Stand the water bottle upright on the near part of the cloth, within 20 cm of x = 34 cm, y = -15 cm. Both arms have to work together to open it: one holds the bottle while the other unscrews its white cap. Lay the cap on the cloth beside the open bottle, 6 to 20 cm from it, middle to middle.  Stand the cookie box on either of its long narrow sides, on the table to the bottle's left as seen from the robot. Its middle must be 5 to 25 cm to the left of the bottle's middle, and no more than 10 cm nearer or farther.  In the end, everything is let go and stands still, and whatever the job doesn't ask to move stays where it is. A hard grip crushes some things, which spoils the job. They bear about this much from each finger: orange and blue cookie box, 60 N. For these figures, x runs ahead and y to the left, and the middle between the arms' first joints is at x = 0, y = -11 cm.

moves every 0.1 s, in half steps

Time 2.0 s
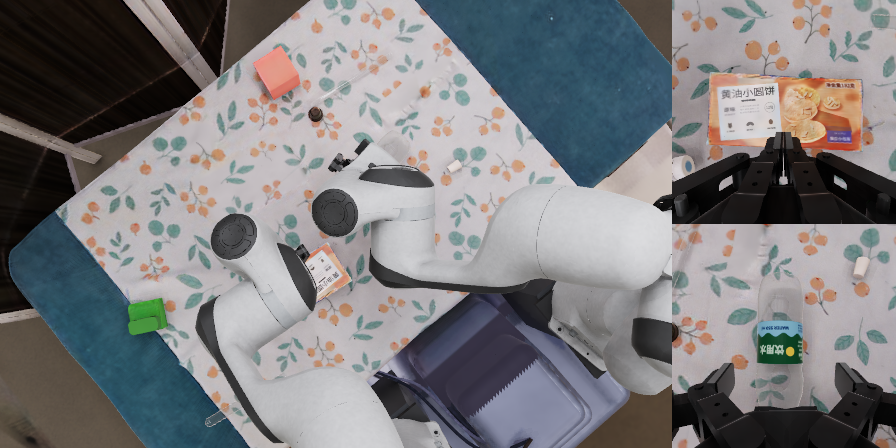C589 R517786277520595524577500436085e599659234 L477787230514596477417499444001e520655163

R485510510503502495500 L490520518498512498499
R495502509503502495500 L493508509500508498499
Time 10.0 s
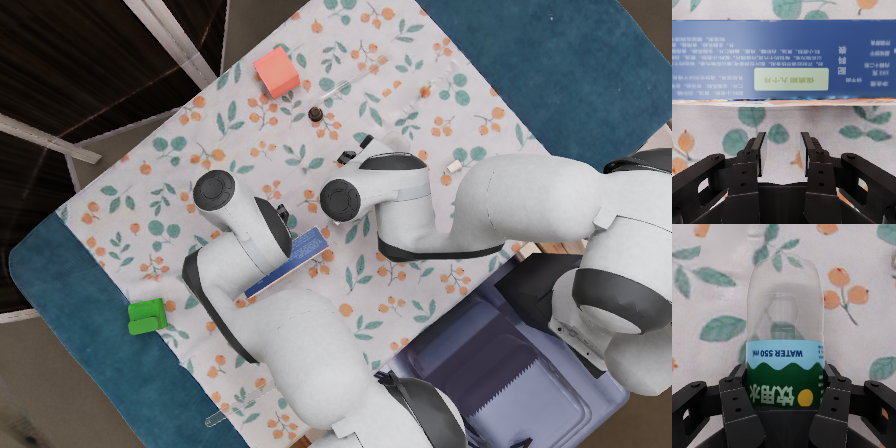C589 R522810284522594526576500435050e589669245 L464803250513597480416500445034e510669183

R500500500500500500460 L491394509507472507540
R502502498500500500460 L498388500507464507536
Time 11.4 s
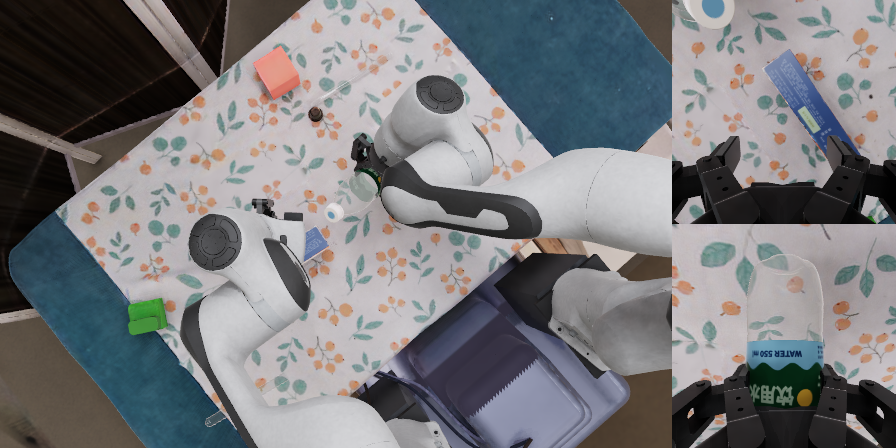C589 R517784274472591471570499428047e611656238 L471763247509600501500501400073e524651153

R500478445452506557490 L531444461495432511500
R496482446452506557490 L531444459493432509500
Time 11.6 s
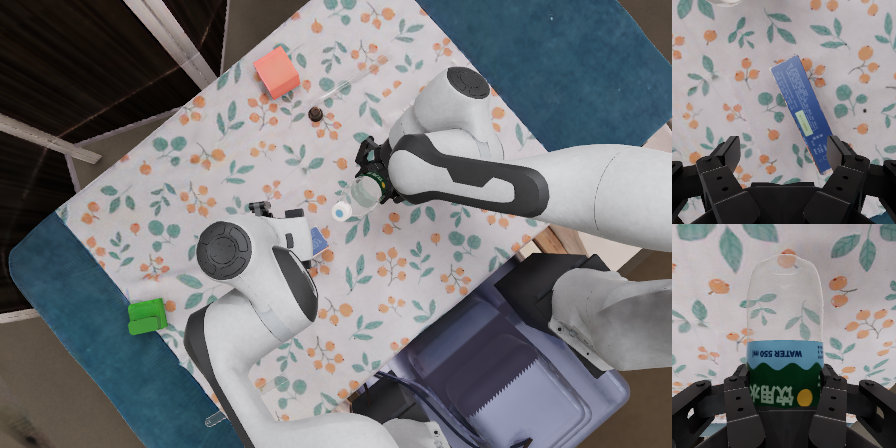C589 R518783270459582460568499427047e613655239 L473759245507600502517501402073e525650149

R492482447452506559490 L533444459493432509500
R487490449450506562490 L533444459491432509500
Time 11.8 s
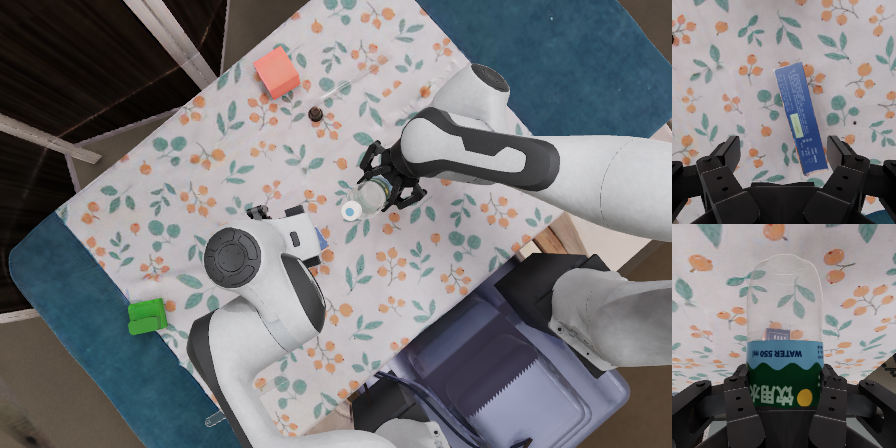C589 R518781266447570451567498426047e614656241 L475754244505600503534501406073e527649144

R483496452450508564490 L531444459491432509500
R483516464456508559490 L527452462491440507500
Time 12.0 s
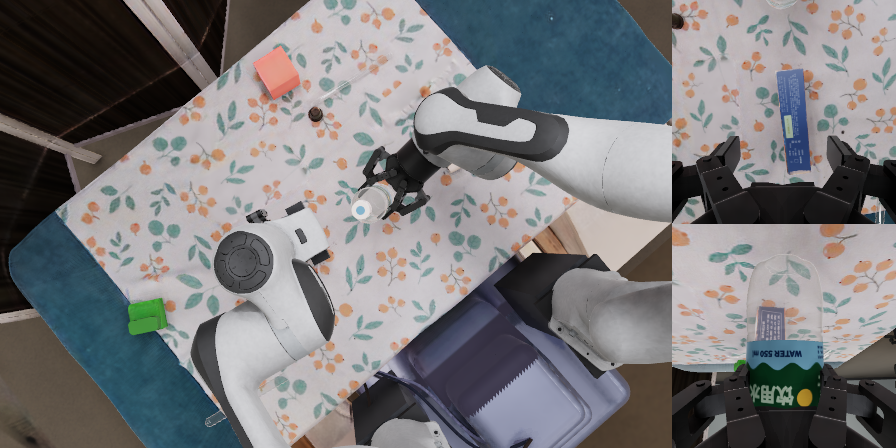C589 R518781262438555444566498425047e615658246 L478750243504600503549501413073e529649141

R483532476463508552490 L519460463491448507500
R482526488475506536490 L510478468493464507500
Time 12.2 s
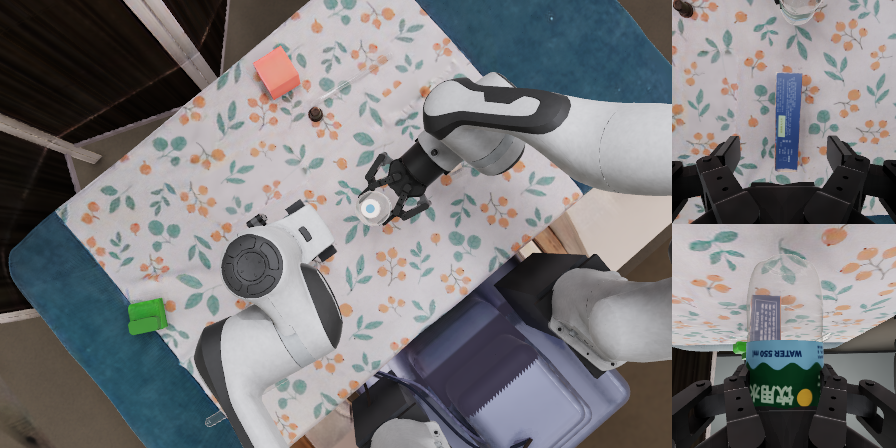C589 R518784260432543441565498424047e616661253 L479746242503600502558500419073e530649138

R479514497485504524490 L502492471493478505500
R477498505494504517490 L499502476493488505500
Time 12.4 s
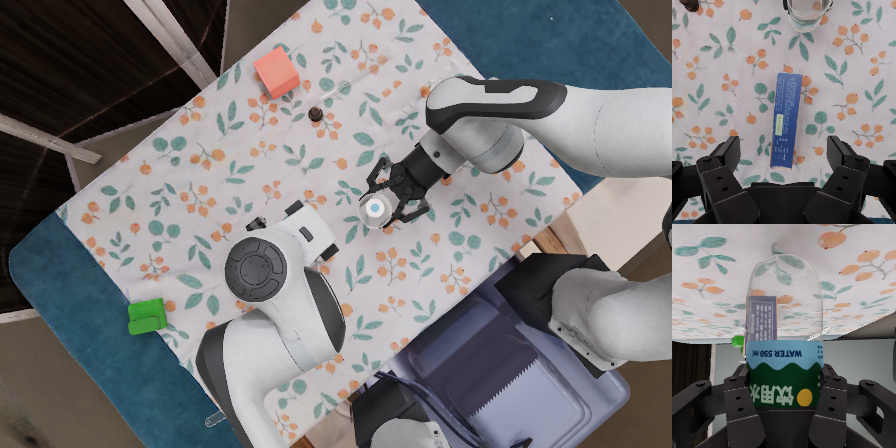C589 R518787259430538439565498424047e617665259 L480745241502600503562501422073e531649137

R477486509498504512490 L497506478493492505500
R481484509499504510490 L497506480493494505500
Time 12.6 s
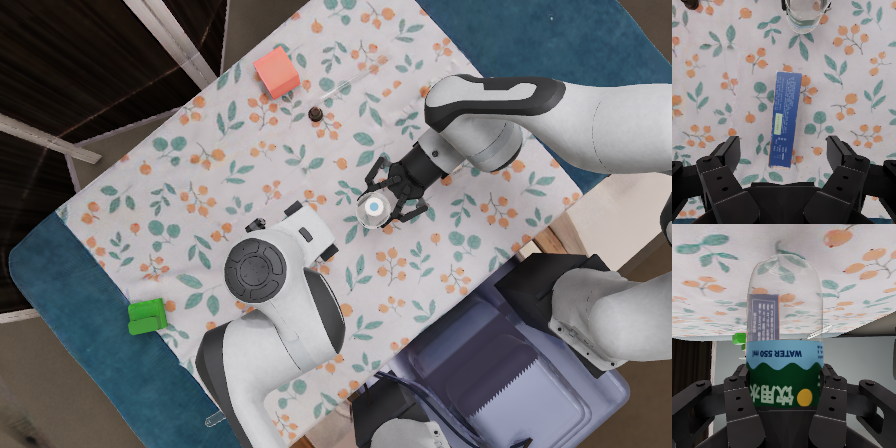C589 R517787259429536439565498424047e617666260 L480746240502600502563500422073e531649137

R485484508501504508490 L497506482493496505500
R491490505501502506490 L500504484494496503500
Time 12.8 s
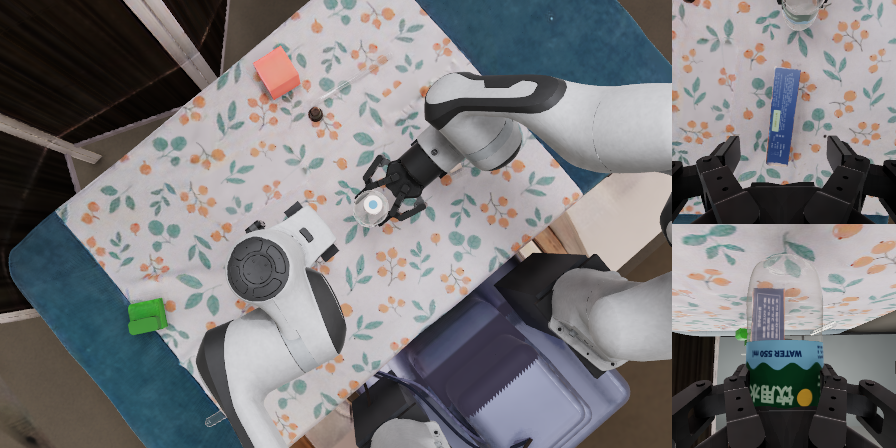C589 R516786260428535440564499423047e617666260 L479746240501600501563500423073e531649137

R496496501 L501500490
L499498494
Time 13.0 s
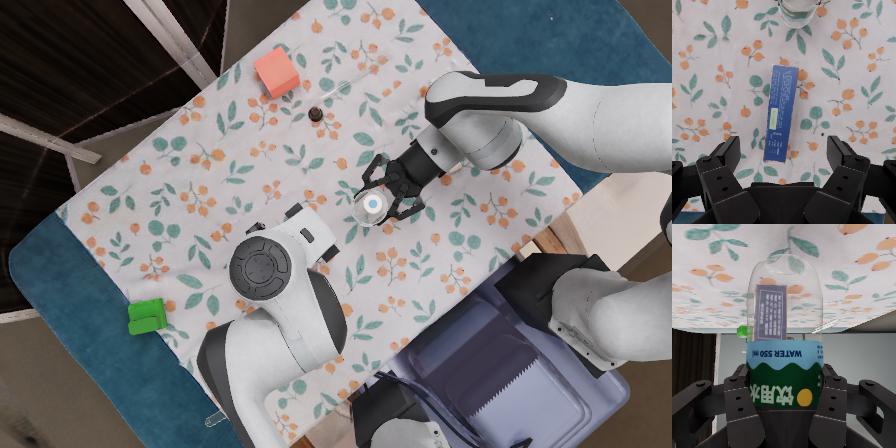C589 R515785260428534440564501423047e617666260 L480746239500600499564499423073e531649136

hold
hold
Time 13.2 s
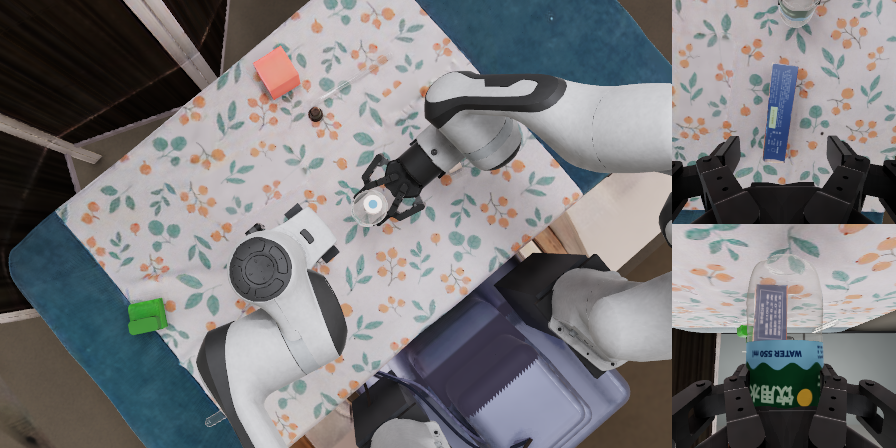C589 R515785260427534440564501423047e616666260 L479746238500600499565499424073e532649136

hold
hold
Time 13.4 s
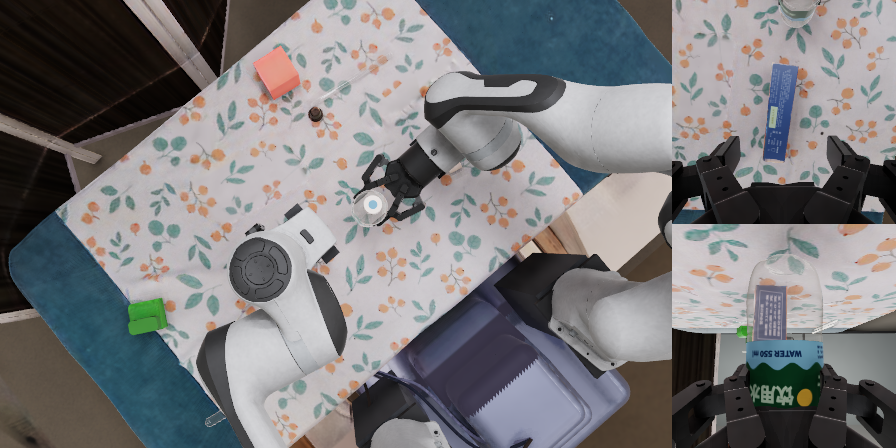C589 R515785260428534440564501423047e616666260 L479746238500600499565499424073e532649136

hold
hold
R500508500 L520504513
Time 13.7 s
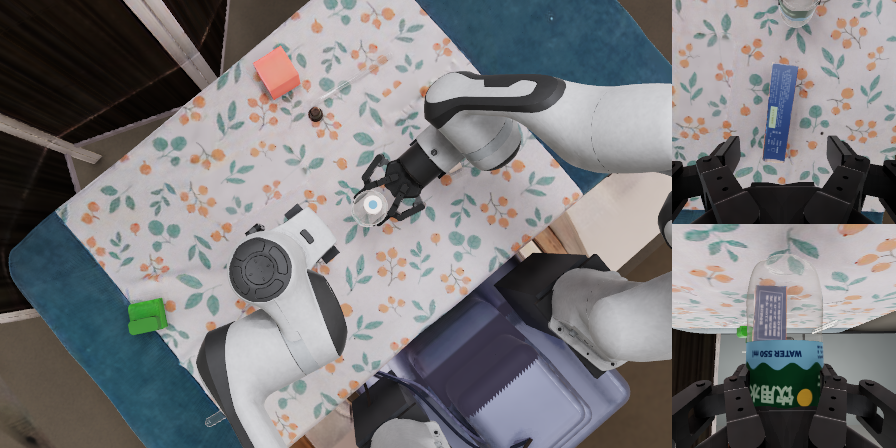C589 R515785260428534440564501423047e616666260 L480746238500600499565499424073e532649136

R500518500 L540506525
R500524500 L562508540
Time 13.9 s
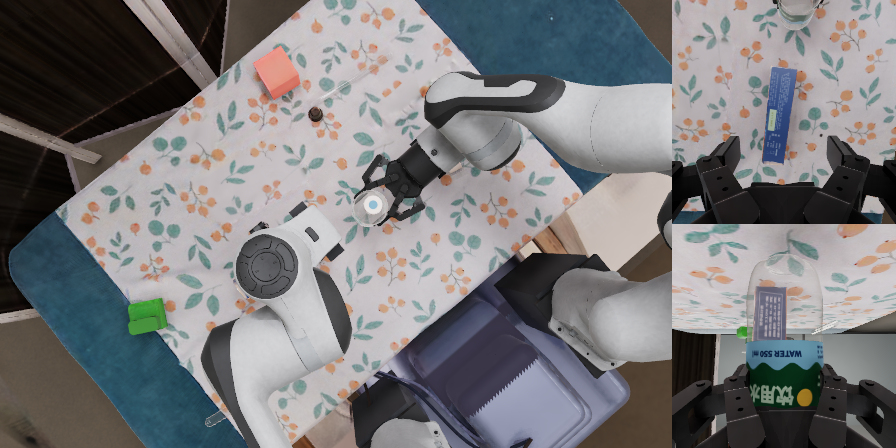C589 R515785260428534440564501423047e616666260 L481746239500600499565499424073e532649136

R500528500 L576510552
R498530500 L579512556
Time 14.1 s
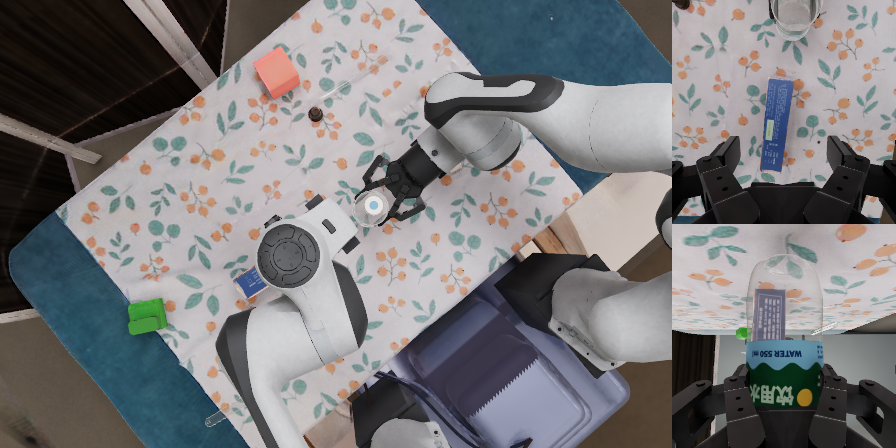C589 R516787260428534440564501423047e616666260 L488746242499600499564500423073e533649137

R496532501 L579516561
R494532503 L578518566
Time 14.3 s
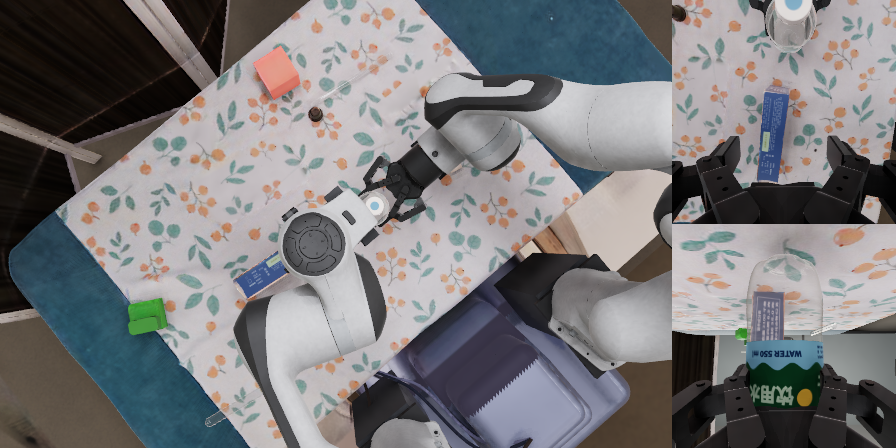C589 R516788260428534440564501423047e616667261 L494747244498600498564499423073e533649138

R494532503 L572516569
R493530505 L573514576503498495500
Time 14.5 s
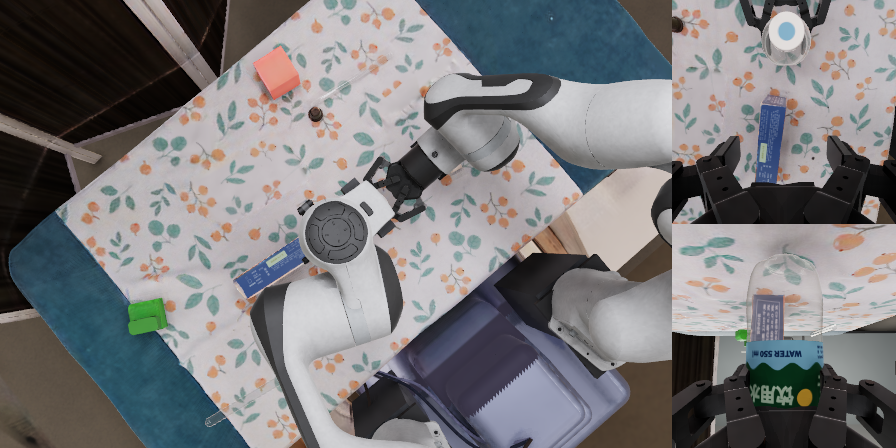C589 R516789259428533440564501423047e615668262 L499748247498600497564499423073e534649139

R493528505 L576514580503498495500
R493526505 L576514578505498495500
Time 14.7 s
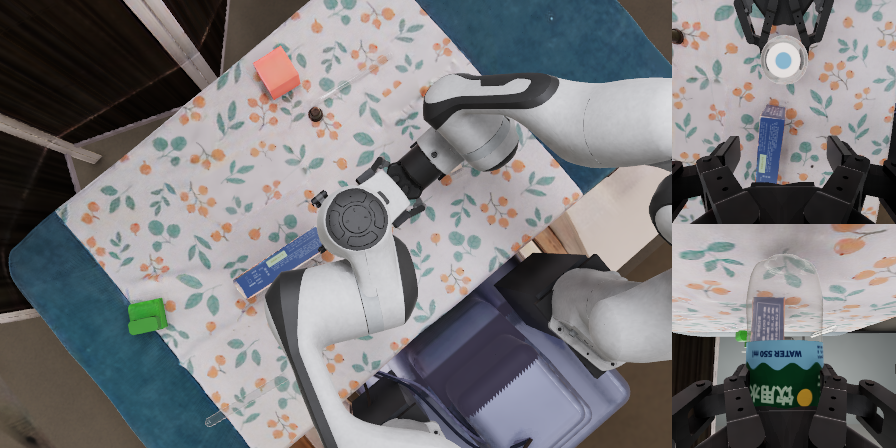C589 R516790260428533440564501423047e615668263 L505748251497600498564500423073e534649141

R495526505 L569526573505498493500
R494524503 L560536564503498493500
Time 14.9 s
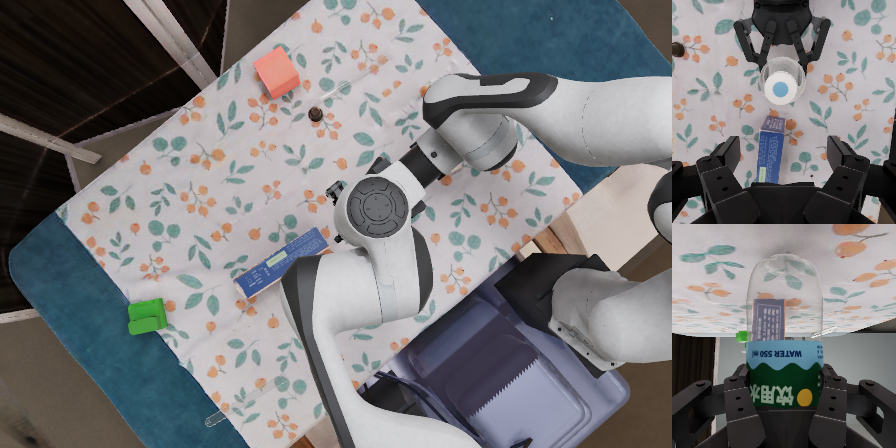C589 R516790260427533440564501423047e615669264 L510749254497600498564500423073e534649144

R494524503 L549540558503498493500
R494522503 L540540551503498493500
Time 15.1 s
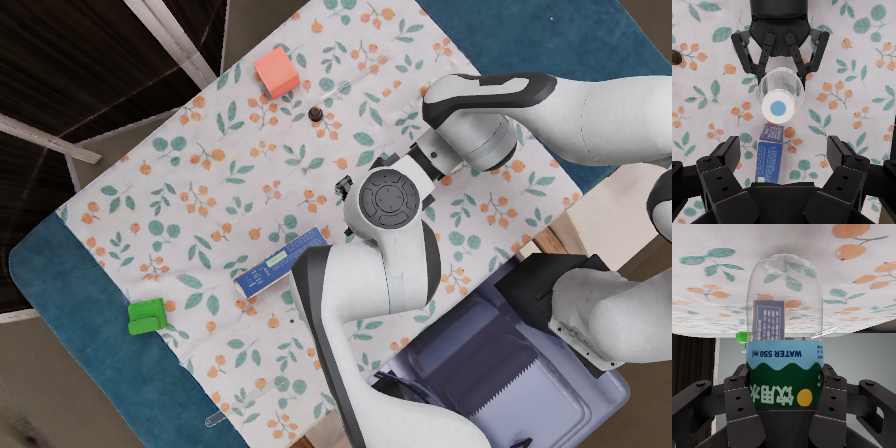C589 R516791260427533440564501423047e615669264 L513752256497600498564500423073e534649146

R494520503 L528530544503498493500
R494520503 L519528538503498493500
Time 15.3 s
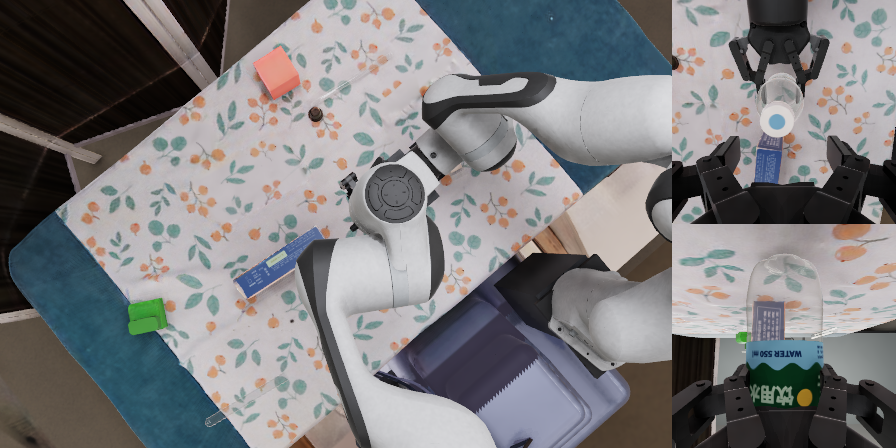C589 R516792260427533440564501423047e615670264 L515754258498600497563499423073e533650148

R495520505 L513526533505498493500
R496518503 L510526529505498493500
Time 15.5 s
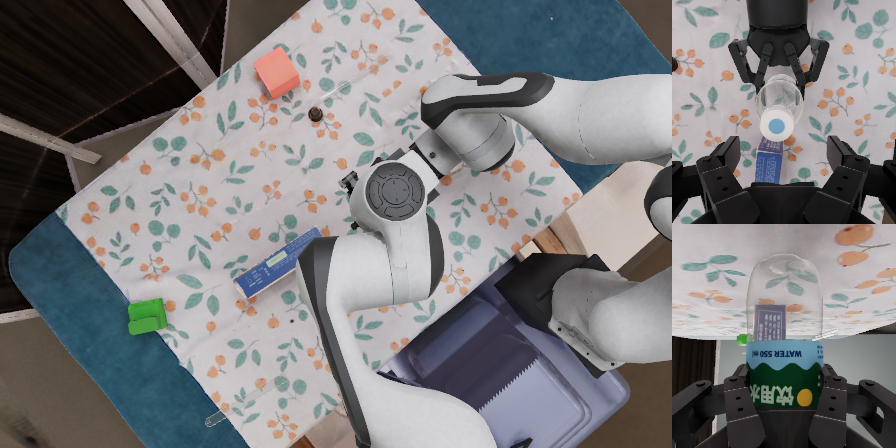C589 R516793260427534440564501423047e615670265 L515756258498600497563499423073e533650149

R498514500 L510526527505498493500
R500512500 L511528523505498493500
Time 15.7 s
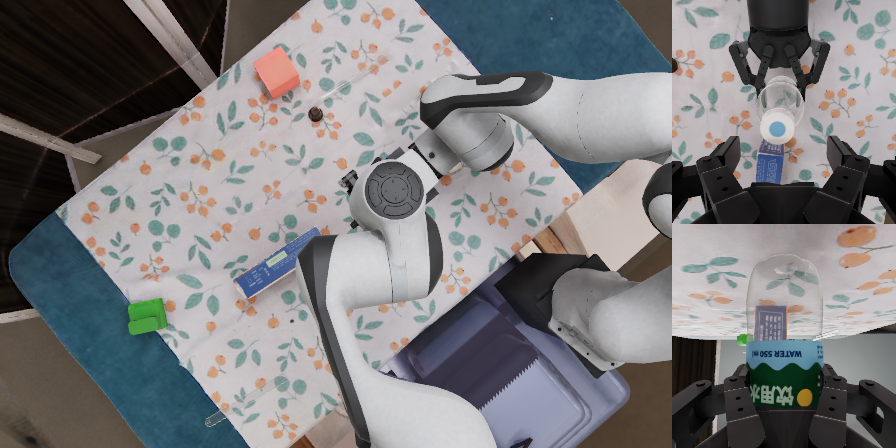C589 R515793260427533440564501423047e614671266 L515757259498600498563499423073e533650150

R500510500 L511528521505498495500
R500512500 L511530519503498495500
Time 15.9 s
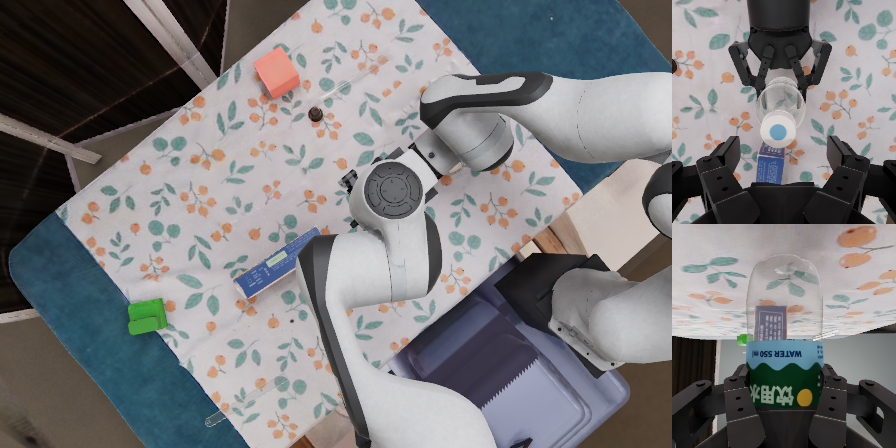C589 R515793260427533440564501423047e614671266 L515758259498600498564500423073e533650151

R500512500 L511524519503498495500
R500512500 L511518519503498495500
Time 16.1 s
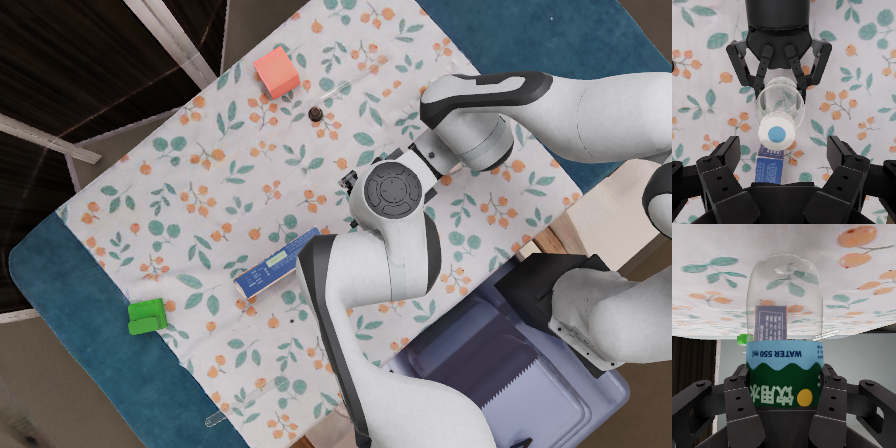C589 R515793260427533440564501423047e614671266 L515759259498600497564499423073e533650151

R500512500 L511512519505498495500
R500512500 L509510519505498495500
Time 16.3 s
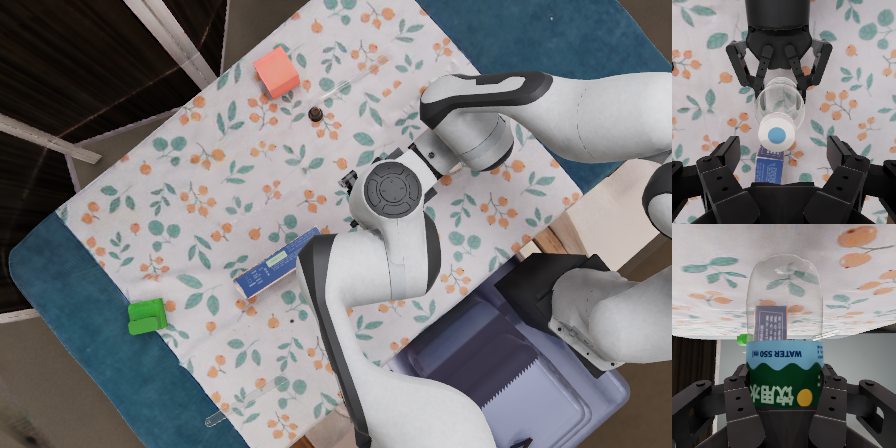C589 R515793260427533440564501423047e614671266 L515760259498600497564499423073e533650151

R500512500 L509510519505498495500
R500512500 L511510519505498495500
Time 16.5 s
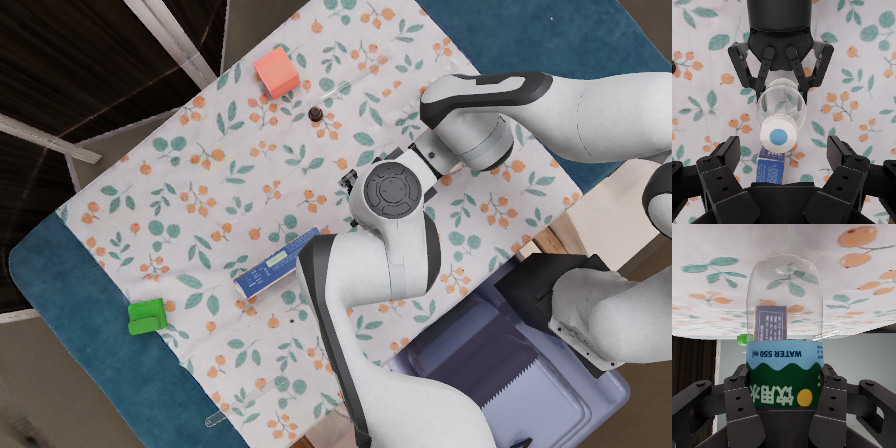C589 R515793260427533440564501423047e614671266 L515760260498600498564500423073e532650152

R500512500 L510510515
R502512500 L507508509
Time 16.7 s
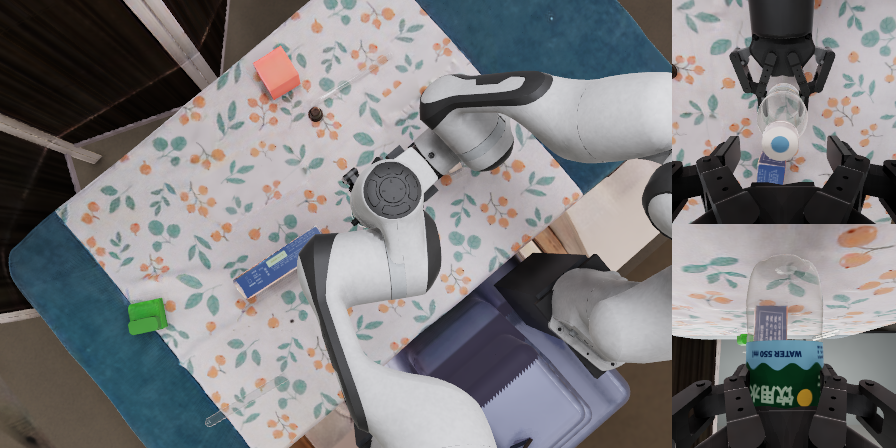C589 R515793260427533440564501423047e614671266 L516760261499600499564500423073e532650152

R502512500 L503504506
R502512500
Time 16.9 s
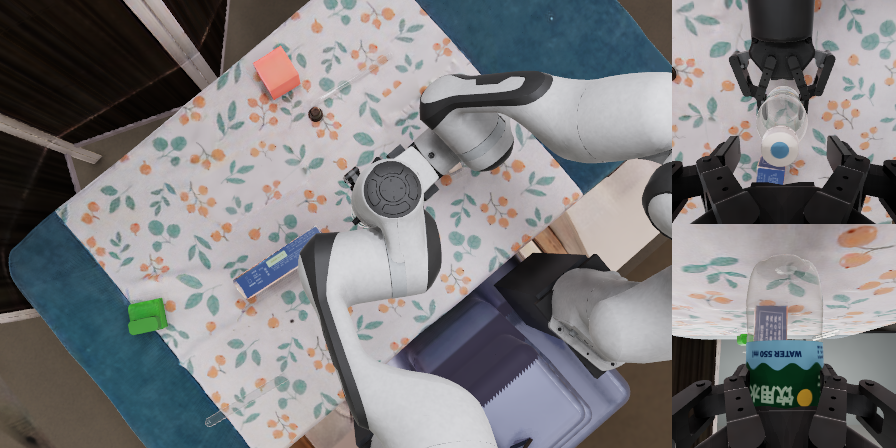C589 R515793260427533440564501423047e614671266 L517761261500600500564500423073e532651153

R502512500 L496498501
R502512500 L496498501
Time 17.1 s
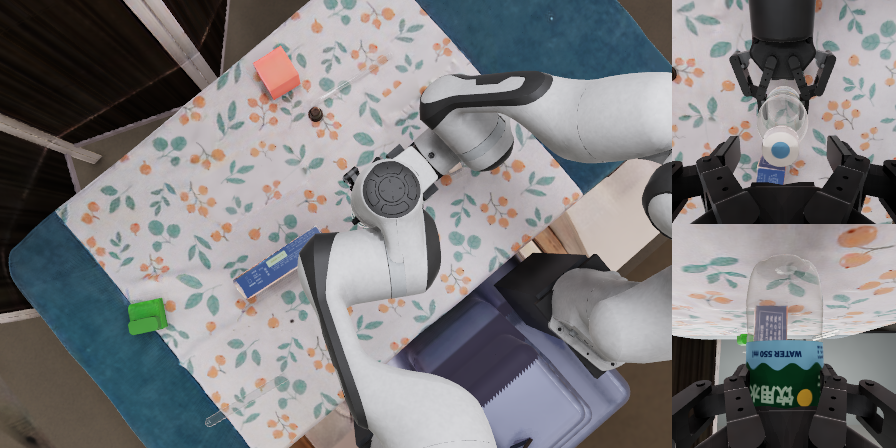C589 R515793260427533440564500423047e614671266 L517761261500600500564500424073e532651153

R502512500
R502512500
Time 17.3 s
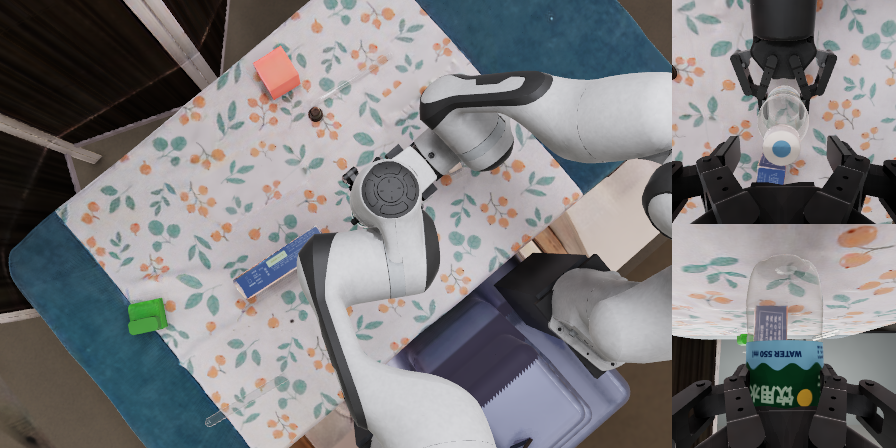C589 R515793260427533440564500423047e614671266 L516761261500600500565500424073e532651153

R502512500
R502512500
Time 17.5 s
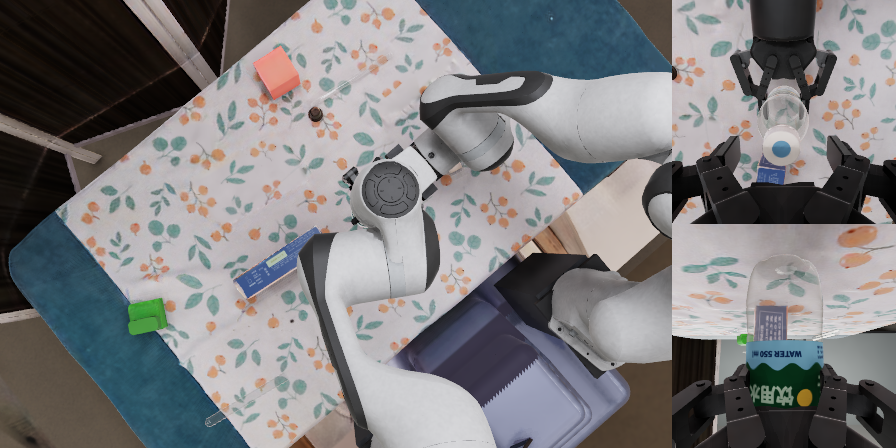C589 R515793260427533440564500423047e614671266 L516761261500600500565500424073e532651153

R502512500 L500498500500502500460
R502510500 L500498500500502500460
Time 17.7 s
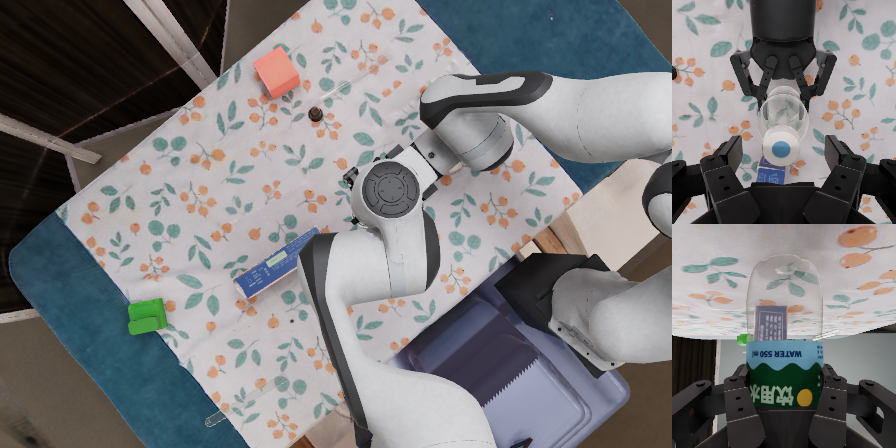C589 R515793260427533440564500423047e614671266 L516761261500600500565500424065e532651153

R502510500 L500498500500502500460
R502510500 L498498500500502500460
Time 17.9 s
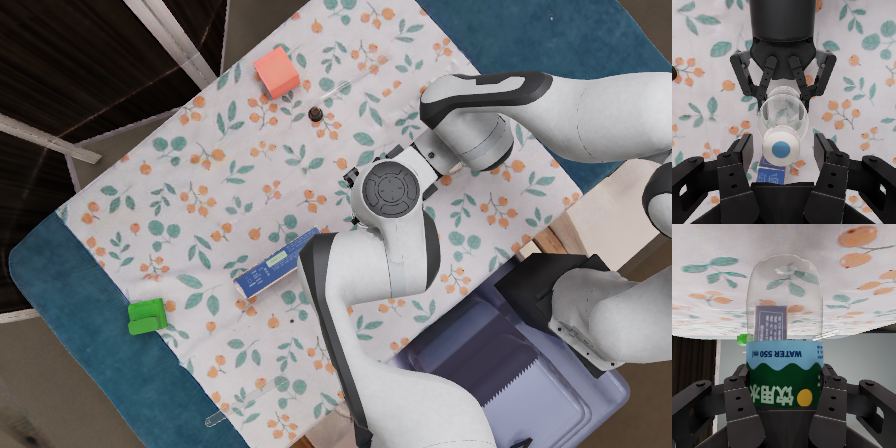C589 R515793260427533440564500423047e614671266 L517761261500600500565500424052e532651153

R502510500 L498498500500502500460
R502510500 L498498500500500500460
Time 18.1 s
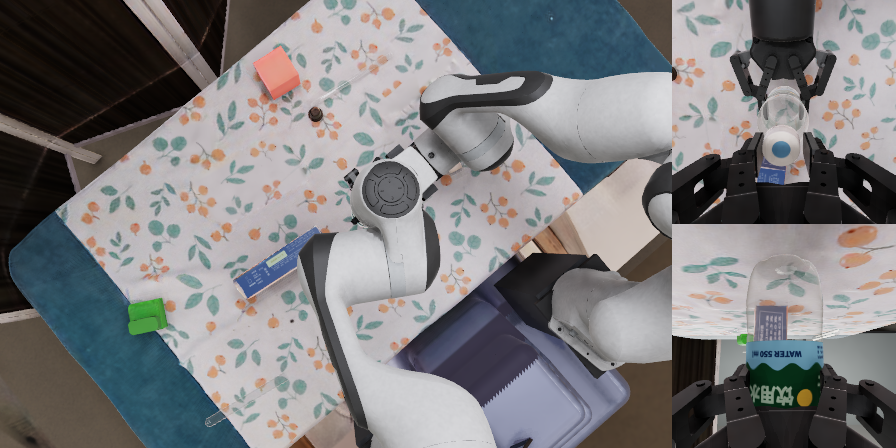C589 R515793260427533440564501423047e614671266 L516761261500600500564500423032e532651153

R502510500 L500498500500500500466
R502512500 L502498498498500500470
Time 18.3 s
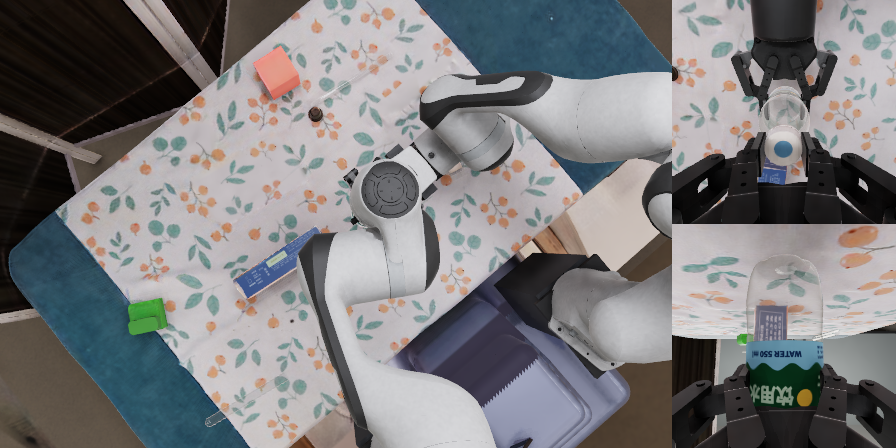C589 R515793260427533440564501423047e614671266 L516761261500600500564500423030e532651153

R502512500 L502498498498500500470
R502512500 L502498498498500500470
R502510500
R502510500
R502510500
R502510500
R502510502 L500498498498456500490
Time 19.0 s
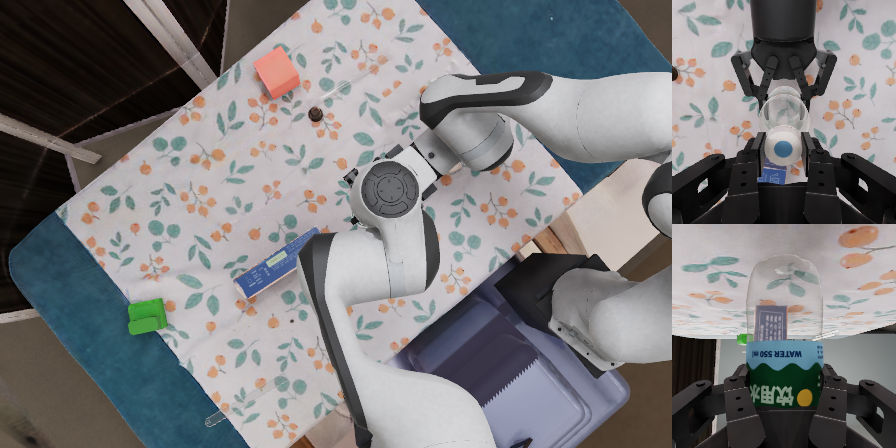C589 R515793260427533440564501423047e614671266 L516761261500600500566500425030e532651153

R502510502 L500498498498414500490
R502510502 L500498500500380500490
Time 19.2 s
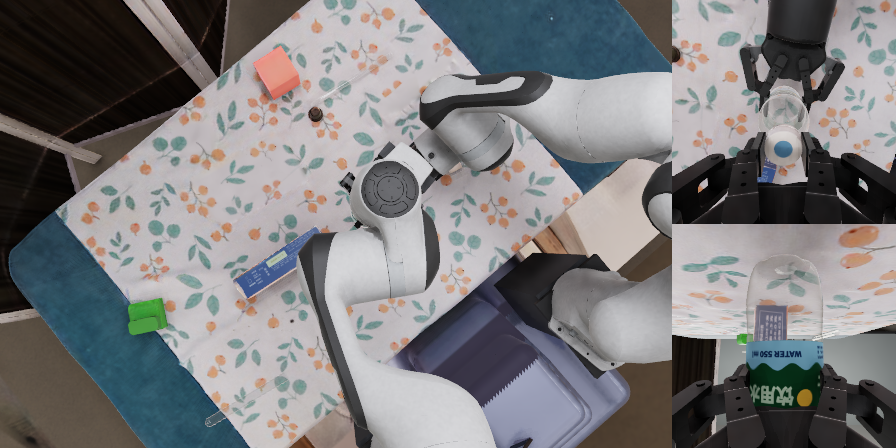C589 R515793260427533440564501423047e614671266 L516761261500600500581499441030e532651153

R502512502 L500498500500364500490
R502512502 L500498500500356500490
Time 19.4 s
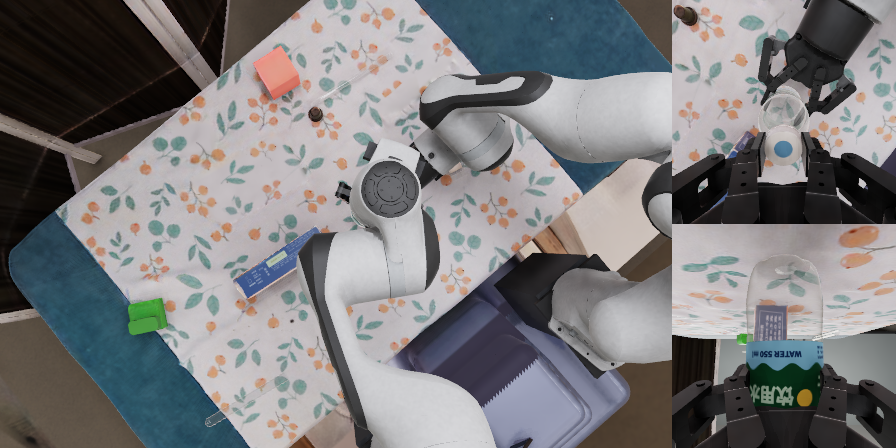C589 R515793260427533440564501423047e614671266 L517761261501600500596499472030e532651153

R502510502 L500498500500354500490
R502510502 L500498500500352500490
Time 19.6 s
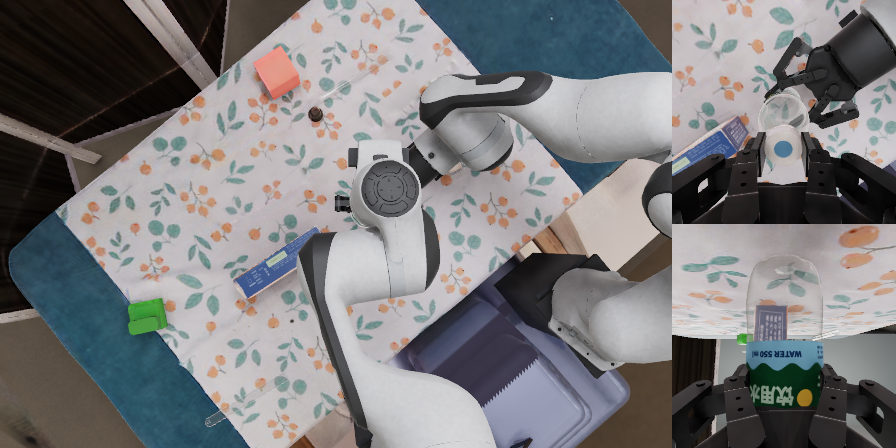C589 R515793260427533440564501423047e614671266 L517761261501600500600499508030e532651153

R502510502 L500498500500352500490
R502510502 L500498500500352500490
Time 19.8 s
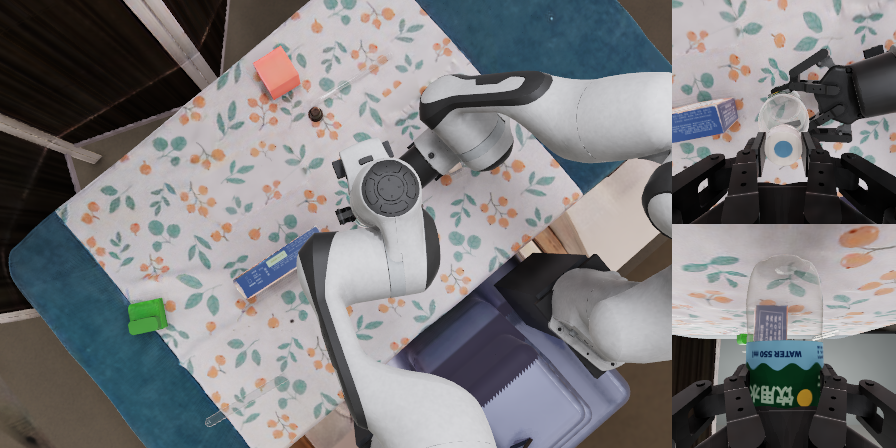C589 R515793260427533440564501423047e614671266 L517761262501600500590500544030e532651153

R502510502 L500500500500352500490
R502510502 L500502498500350500490
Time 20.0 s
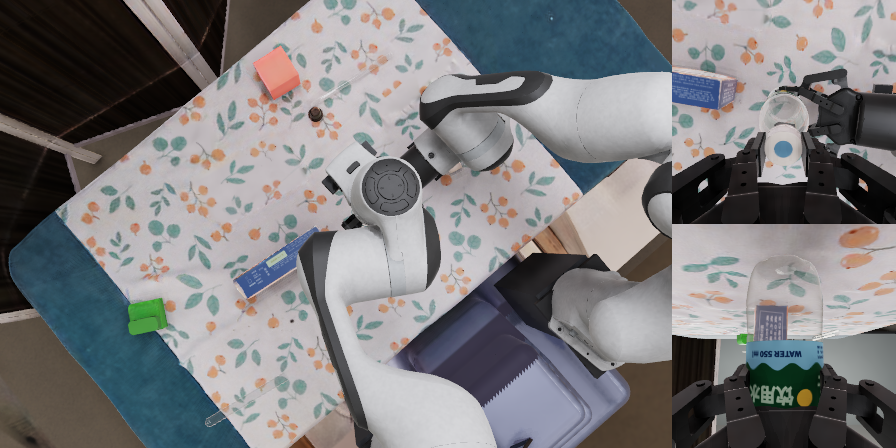C589 R515793260427533440564501423047e614671266 L517760262500600500567500574030e532651153

R502510502 L500506498500350500490
R502510500 L500502498500394500490
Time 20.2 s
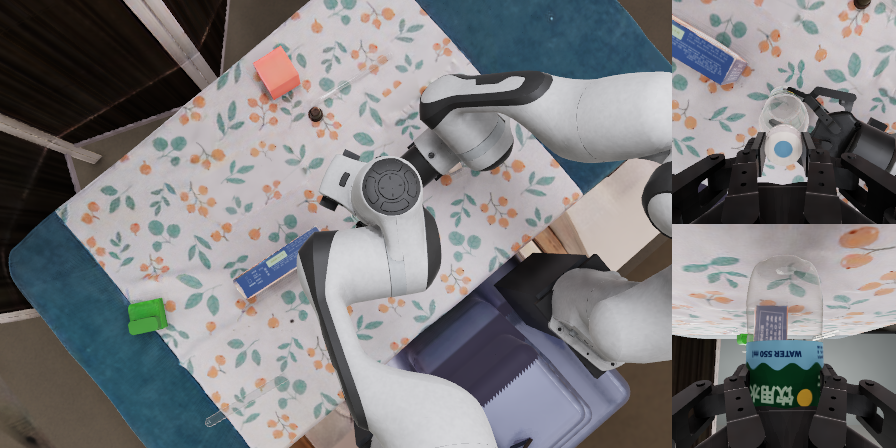C589 R515793260427533440564501423047e614671266 L517759262500600500537500593030e532650153

R502510500 L500496498500438500490
R502510500 L498484498500470500490
